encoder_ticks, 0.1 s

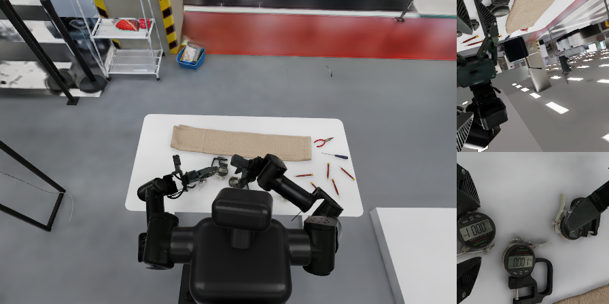R joints -36 -27 55 -110 5 64 53, 413 7 44, 9 49 -87, 99 -17 1, 68. L joints -5 13 12 -95 56 76 -51, 411 69 182, 33 -94 11, -32 0 95, 96. Camera -153 37 1304, 50 0 -86, 2 -100 1
1643,1737,2670,799,2106,2771,2656,68,1990,2196,2188,962,2689,2911,1471,96

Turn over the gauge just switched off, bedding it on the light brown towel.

1651,1740,2673,812,2107,2758,2650,69,1990,2196,2188,962,2689,2911,1471,96
